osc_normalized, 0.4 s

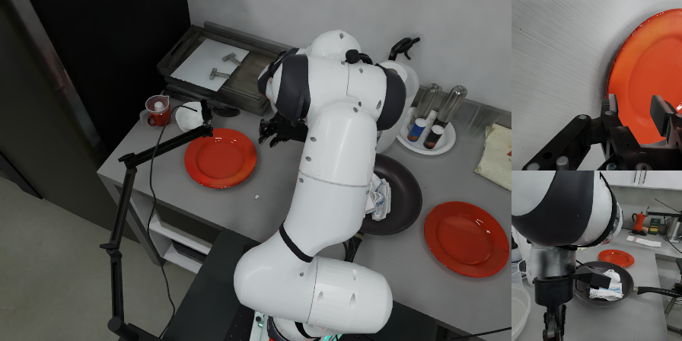R 528 285 129, -23 39 -89, -44 77 46, 38. Camera -210 11 1162, 50 21 -84, 40 -92 0

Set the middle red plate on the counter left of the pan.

[0.046, 0.146, -0.292, 0.000, 0.000, 0.000, 0.16]
